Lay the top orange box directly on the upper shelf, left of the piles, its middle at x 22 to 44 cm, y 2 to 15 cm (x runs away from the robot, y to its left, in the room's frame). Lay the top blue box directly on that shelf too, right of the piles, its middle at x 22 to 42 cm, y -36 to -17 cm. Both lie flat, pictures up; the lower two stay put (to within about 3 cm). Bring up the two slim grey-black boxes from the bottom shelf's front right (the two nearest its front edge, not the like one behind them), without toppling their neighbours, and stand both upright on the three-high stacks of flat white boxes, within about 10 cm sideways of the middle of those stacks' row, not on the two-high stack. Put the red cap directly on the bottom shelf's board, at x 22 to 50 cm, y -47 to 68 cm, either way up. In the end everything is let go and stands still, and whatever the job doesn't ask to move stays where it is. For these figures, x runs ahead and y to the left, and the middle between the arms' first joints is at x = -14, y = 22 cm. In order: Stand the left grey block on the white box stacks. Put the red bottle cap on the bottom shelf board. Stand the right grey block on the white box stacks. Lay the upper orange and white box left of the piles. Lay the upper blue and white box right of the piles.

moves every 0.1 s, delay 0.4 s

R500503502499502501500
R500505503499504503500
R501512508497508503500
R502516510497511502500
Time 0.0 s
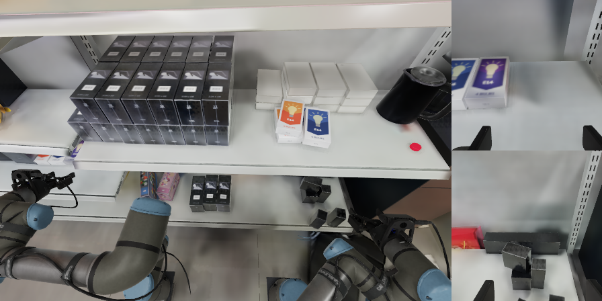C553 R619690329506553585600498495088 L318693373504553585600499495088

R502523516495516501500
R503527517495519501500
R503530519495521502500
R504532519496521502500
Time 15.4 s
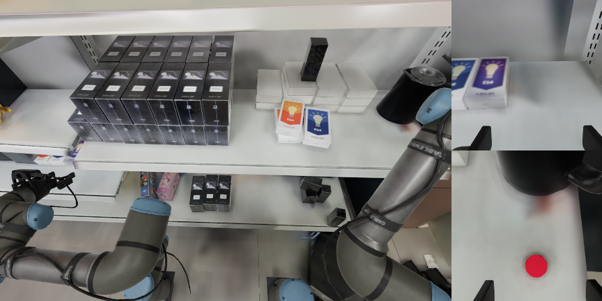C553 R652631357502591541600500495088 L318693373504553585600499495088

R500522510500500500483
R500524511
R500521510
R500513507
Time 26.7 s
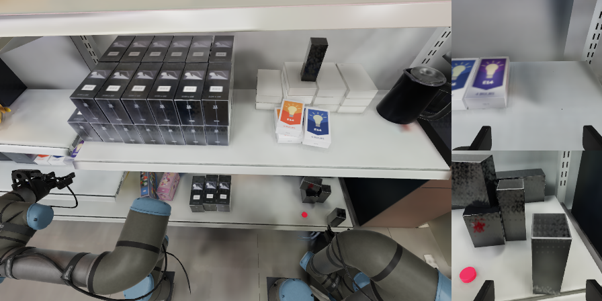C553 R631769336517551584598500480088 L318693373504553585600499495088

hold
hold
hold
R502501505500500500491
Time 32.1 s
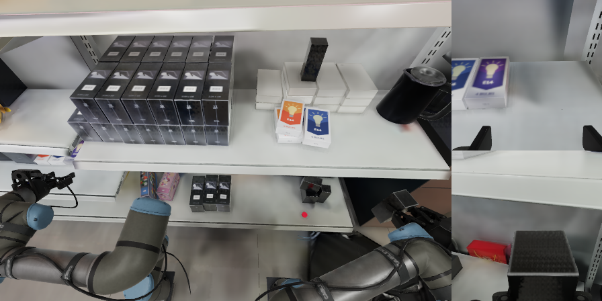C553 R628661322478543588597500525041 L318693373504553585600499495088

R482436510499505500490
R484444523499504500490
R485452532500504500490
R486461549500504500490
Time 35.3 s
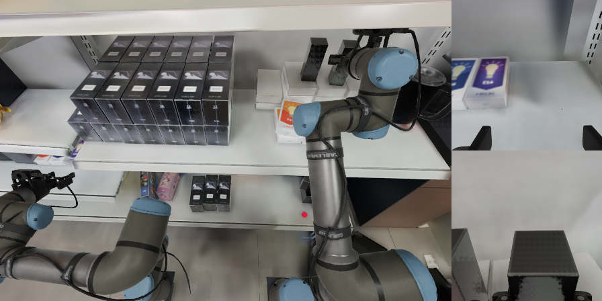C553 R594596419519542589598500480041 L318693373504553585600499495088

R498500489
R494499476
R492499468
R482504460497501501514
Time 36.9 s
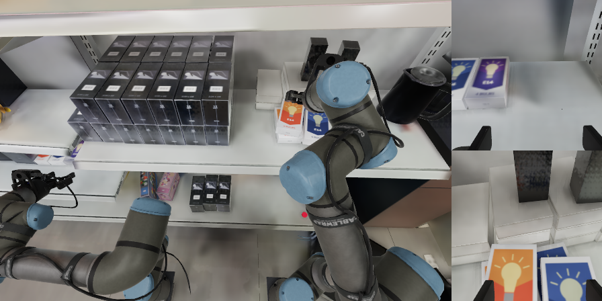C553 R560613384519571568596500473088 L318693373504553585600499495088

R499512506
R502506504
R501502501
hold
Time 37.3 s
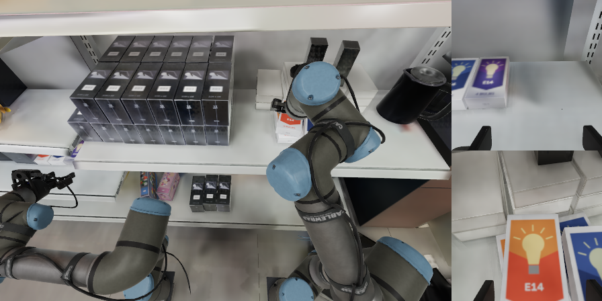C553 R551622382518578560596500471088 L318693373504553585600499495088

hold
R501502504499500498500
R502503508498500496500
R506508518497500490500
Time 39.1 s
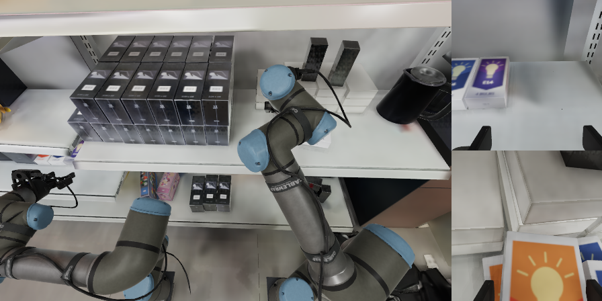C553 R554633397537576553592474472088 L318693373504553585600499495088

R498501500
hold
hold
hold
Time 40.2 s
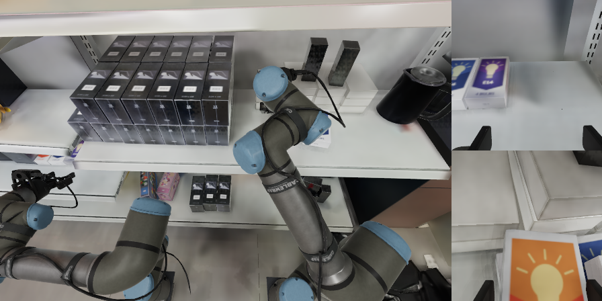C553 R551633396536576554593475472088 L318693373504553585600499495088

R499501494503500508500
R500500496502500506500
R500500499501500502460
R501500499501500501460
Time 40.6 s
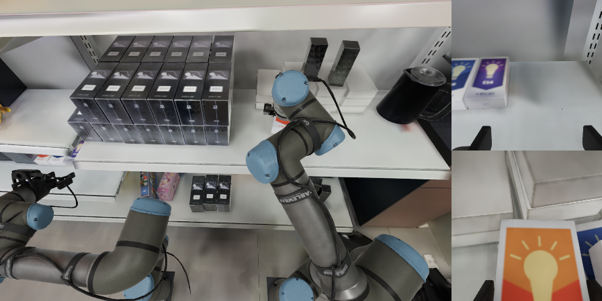C553 R550635393523579557596493472088 L318693373504553585600499495088

R500499499500500500460
R500499499500500500460
R499494497500500500460
R500491496500500500460
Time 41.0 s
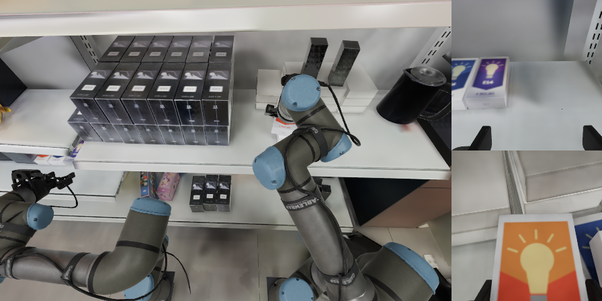C553 R550635392517579559596500472082 L318693373504553585600499495088

R500487494
R500488494
R499492496
R499496498
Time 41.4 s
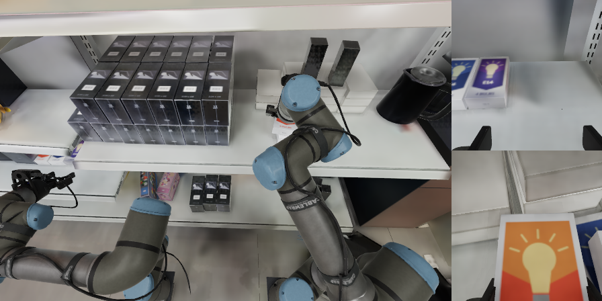C553 R550634391518579559596499472077 L318693373504553585600499495088

hold
hold
hold
hold
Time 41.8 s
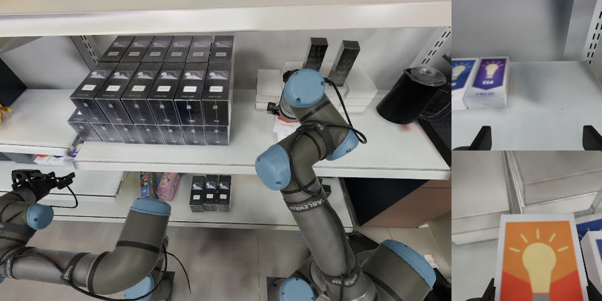C553 R550630389517579559596499472077 L318693373504553585600499495088

R494499497500499500490
R489499493500498500490
R473499484500494500490
R462499477501491501490
R449502470500487500490
R447504468500487500490
R454512472500488500490
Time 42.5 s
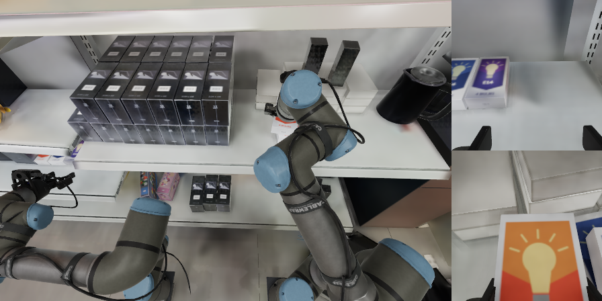C553 R547630388516579559597499474077 L318693373504553585600499495088

R463519478500491500490
R480525488500495500490
R489526494
R499521499
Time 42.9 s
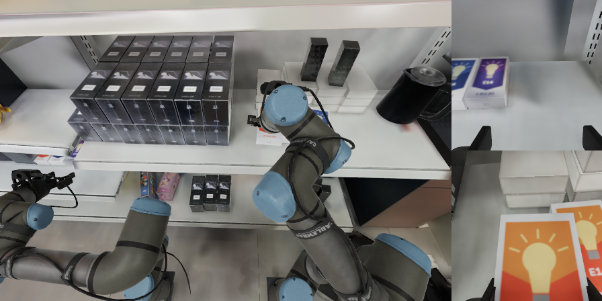C553 R530631377507579561599500489077 L318693373504553585600499495088

R500514499
R500505500
R500502500
hold
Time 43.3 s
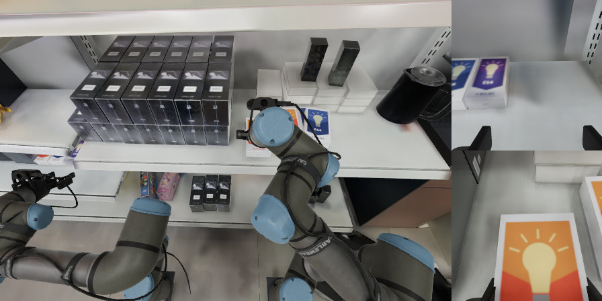C553 R522640373504579561600500495077 L318693373504553585600499495088

hold
hold
R500500500500500500514
R500499499500500500510
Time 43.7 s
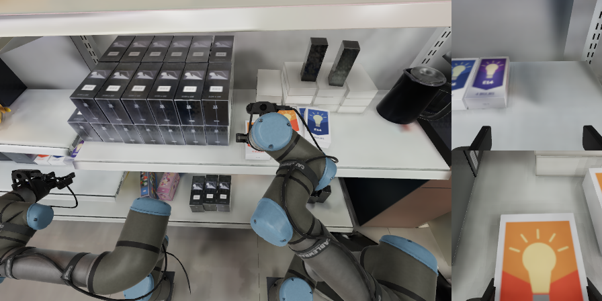C553 R522642373504579561600500495077 L318693373504553585600499495088

R500499499500500500510
R500499499500500500507
R500496496
R500492493
R499483486
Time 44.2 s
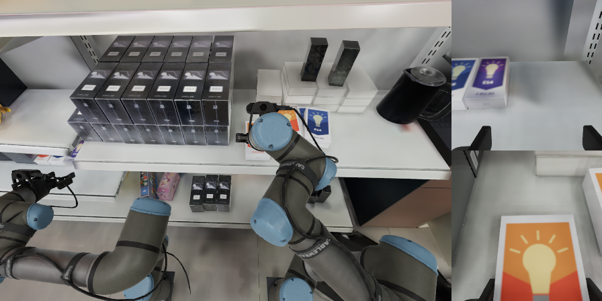C553 R522642373503579561600500495084 L318693373504553585600499495088

R499477482
R508472482
R518472485500502500500
R538472491500504500500
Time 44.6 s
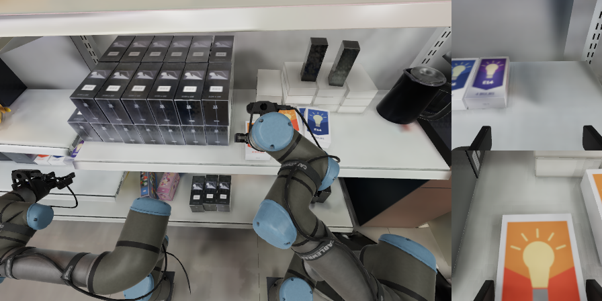C553 R522640371503579561600500495088 L318693373504553585600499495088

R550472494500507500500
R563476499500508500500
R565480501500508500500
R564488504499508500500
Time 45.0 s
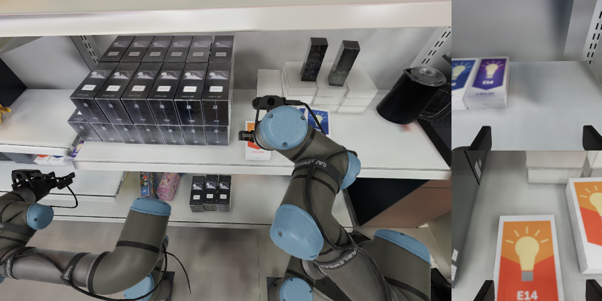C553 R527630365504579562600500494088 L318693373504553585600499495088

R561491505500507500500
R552498508500507500500
R546502510500506500500
R532509512499504500500
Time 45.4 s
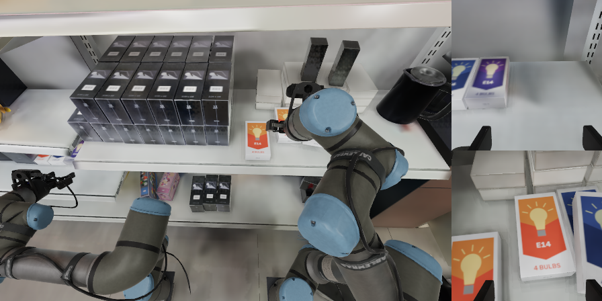C553 R548621365510579561599500484088 L318693373504553585600499495088

R523513513
R511513510
R505510507
R501505503
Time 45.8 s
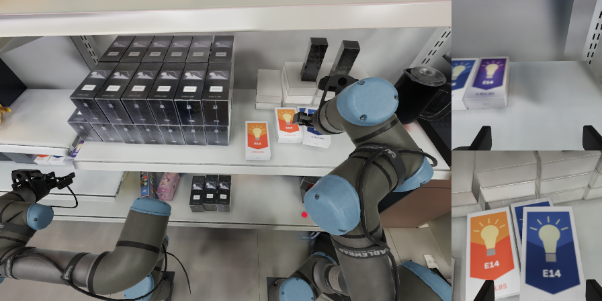C553 R567620368514579560597500476088 L318693373504553585600499495088

R501502502
R501500500
hold
hold
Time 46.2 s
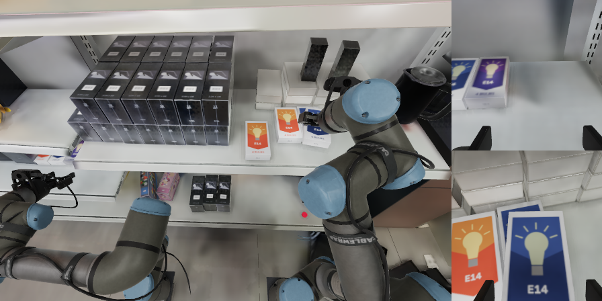C553 R571624371515579559597500475088 L318693373504553585600499495088

hold
R500505503
R501508505
R503516512500501500500
R505520515
R505522517
R504519514
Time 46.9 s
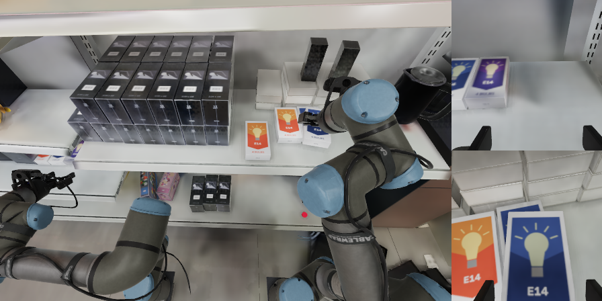C553 R571625372515579559597500475088 L318693373504553585600499495088

R503513509
R502509506
R501504502500500500460
R501502501500500500460
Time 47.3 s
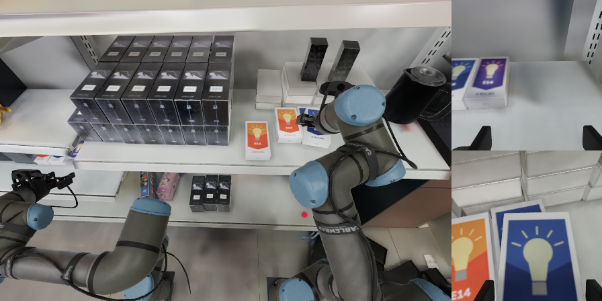C553 R572632377516579559597500475088 L318693373504553585600499495088

R500501500500500500460
R500500500500500500460
R500495498500500500460
R500491496500500500460
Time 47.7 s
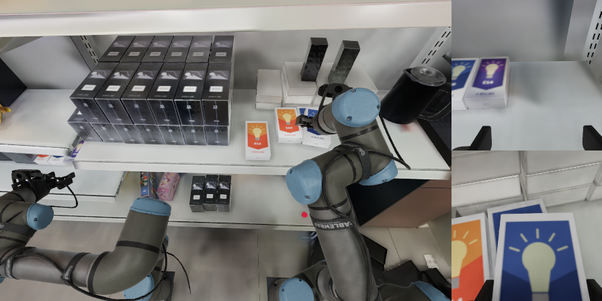C553 R573635379516579559597500475082 L318693373504553585600499495088

R499487494
R499488494
R499492496
R500496499
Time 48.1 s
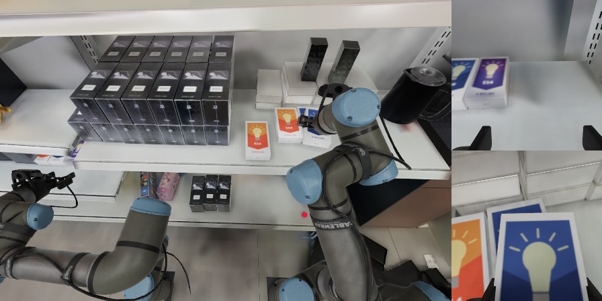C553 R573634379516579559597500475077 L318693373504553585600499495088

hold
hold
hold
hold
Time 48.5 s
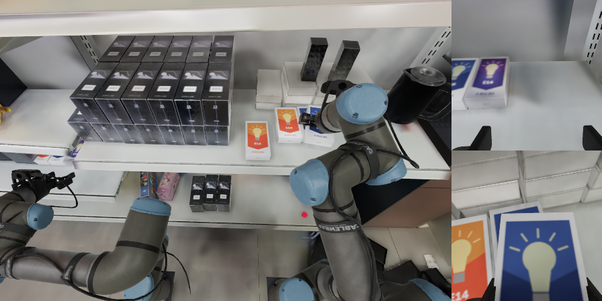C553 R573631377516579559597500475077 L318693373504553585600499495088

R506500499
R512500497500499500490
R528499494500497500490
R539499490500495500490
R551502488500494500490
R554506487501494500490
R547514489501495500490
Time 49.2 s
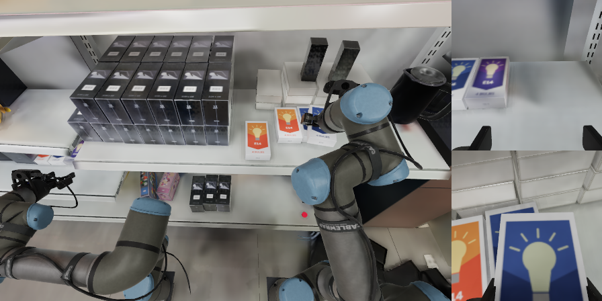C553 R576630377515579559597500475077 L318693373504553585600499495088

R537520491500496500490
R519525495
R509525497
R501519499
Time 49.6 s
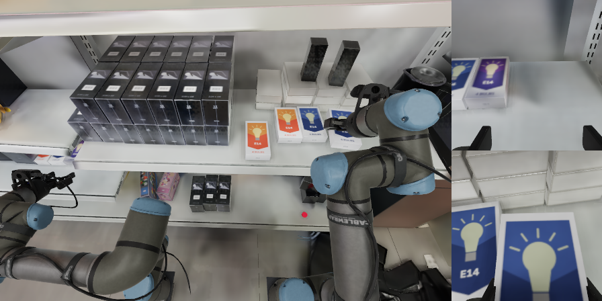C553 R593631373511579561598500482077 L318693373504553585600499495088

R501512499
R500505500
R500503500
hold
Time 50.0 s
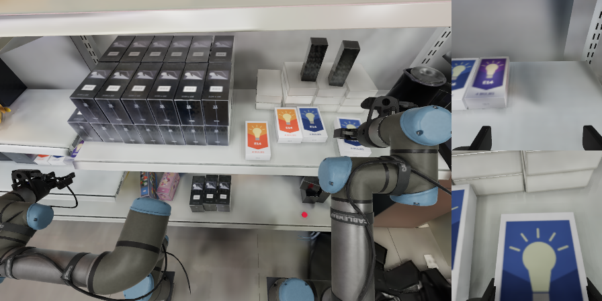C553 R600640371509579560599500485077 L318693373504553585600499495088

hold
R500500500500500500514
R500500500500500500510
R500499500500500500510
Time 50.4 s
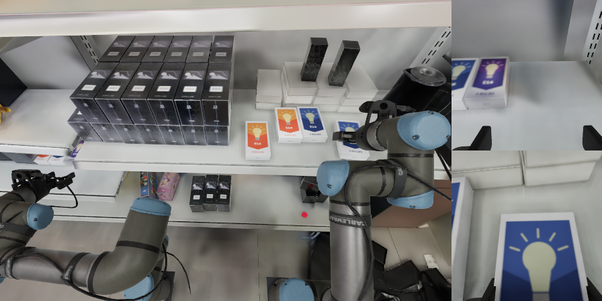C553 R600642371509579561599500485077 L318693373504553585600499495088

R500499499500500500507
R499494495
R498490492
R496478479
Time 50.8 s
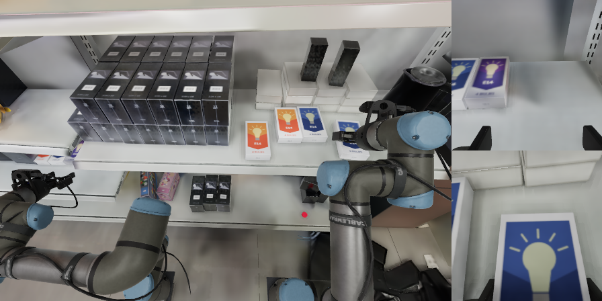C553 R600642371509579561599500485084 L318693373504553585600499495088

R494472469
R493470458
R492475457
R493481461
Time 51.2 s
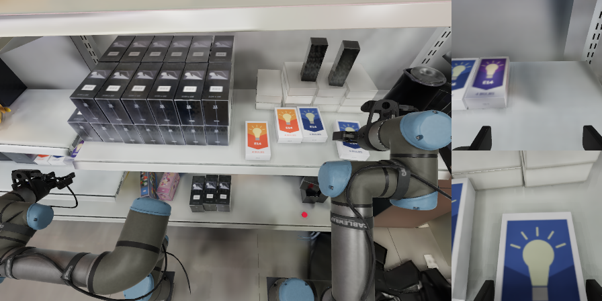C553 R600640369509579560599500485088 L318693373504553585600499495088

R494484468
R496490479
R497492486
R499497494
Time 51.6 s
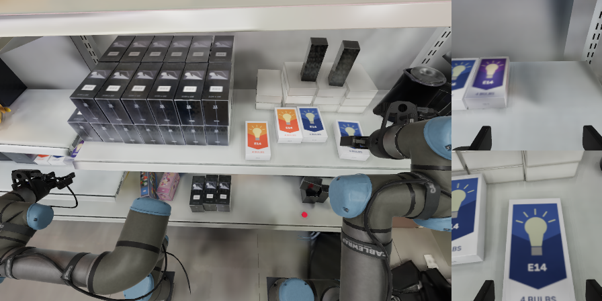C553 R598630355509579561599500485088 L318693373504553585600499495088

R500498497
hold
hold
hold
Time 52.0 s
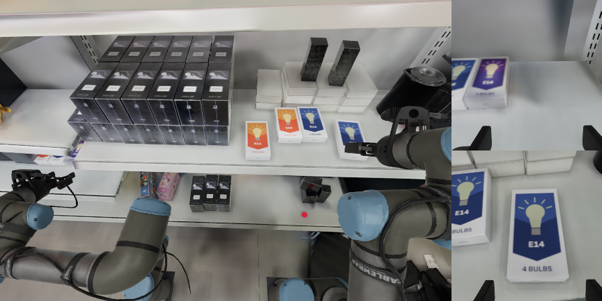C553 R597626348509579561599500485088 L318693373504553585600499495088

hold
hold
hold
hold
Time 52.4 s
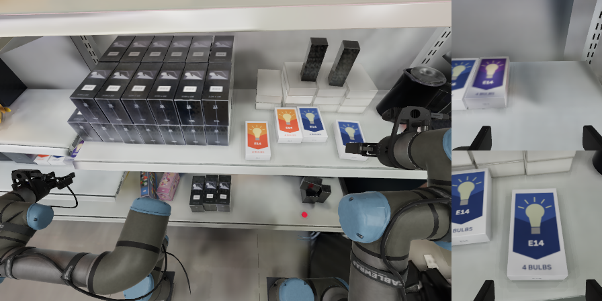C553 R597626347509579561599500485088 L318693373504553585600499495088

hold
hold
hold
hold
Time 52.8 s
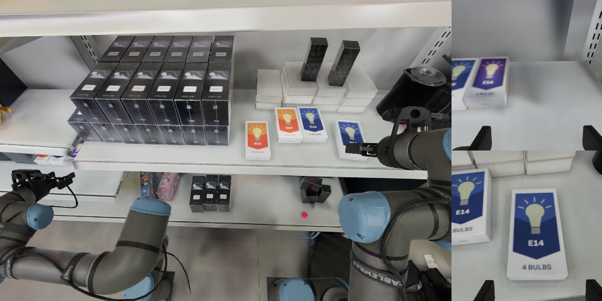C553 R597626347509579561599500485088 L318693373504553585600499495088

hold
hold
hold
hold
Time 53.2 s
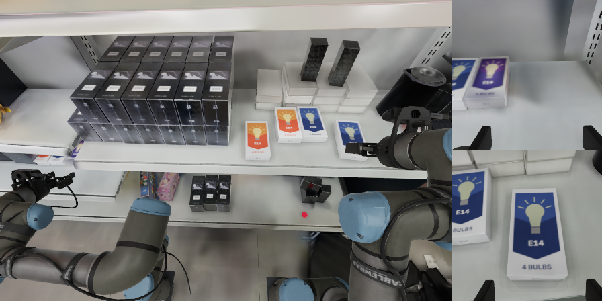C553 R597626347509579561599500485088 L318693373504553585600499495088

done
